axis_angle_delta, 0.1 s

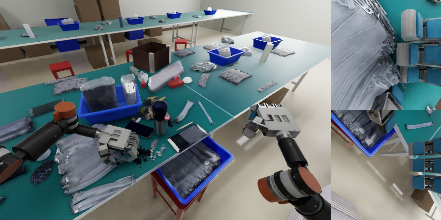R 561 -384 162, 15 -5 -99, -73 67 -14, 41, tips -99 -62 138, -102 -116 138, -77 -133 134, -50 -149 131. L 489 204 6, -1 9 -100, 39 -92 -9, 0, tips -99 75 129, -83 89 116, -48 87 88, -24 102 77. Base. Head 0 41. Camera 126 2 652, 75 0 -66, 0 -100 1

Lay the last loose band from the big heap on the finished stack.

right position: 0.0 0.0 0.0; gripper: 4.3; thumb: 0.0 -0.1 0.0; index: 0.0 0.0 0.0; middle: 0.0 0.0 0.0; ring: 0.0 0.1 0.0
left position: -0.3 -0.2 0.5; rotation: -0.03 0.11 -0.99 0.9; thumb: 0.0 0.0 0.0; index: 0.0 0.0 0.0; middle: 0.0 0.0 0.0; ring: 0.0 0.0 -0.1
base: 0.0 0.0 0.0
